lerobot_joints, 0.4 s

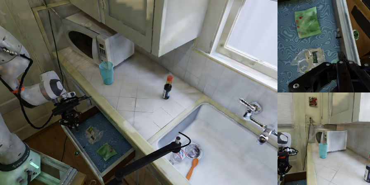R joints -25 -1 18 -164 -52 139 -16, 260 -122 -39, -24 -49 -84, -84 54 -7, 0. Camera -113 -658 827, 64 27 -72, 40 -92 1
{"j1.pos": -25.1, "j2.pos": -1.3, "j3.pos": 17.6, "j4.pos": -164.1, "j5.pos": -51.9, "j6.pos": 139.3, "j7.pos": -16.3, "grip.pos": 0}

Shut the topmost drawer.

{"j1.pos": -17.5, "j2.pos": -7.3, "j3.pos": 24.4, "j4.pos": -169.7, "j5.pos": -40.8, "j6.pos": 136.2, "j7.pos": -8.4, "grip.pos": 0}
